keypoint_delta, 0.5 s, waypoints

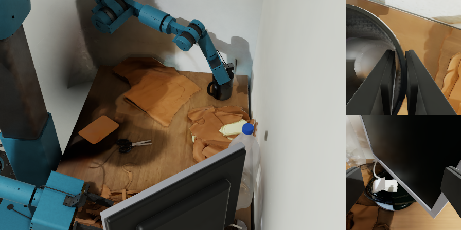R -165 860 563, 93 36 -10, -11 2 -99, 72. L 207 1017 1270, 42 90 8, 19 0 -98, 8. Camera 1105, 0 68 73, 100 0 0

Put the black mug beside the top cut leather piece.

L486459484497499507501499491
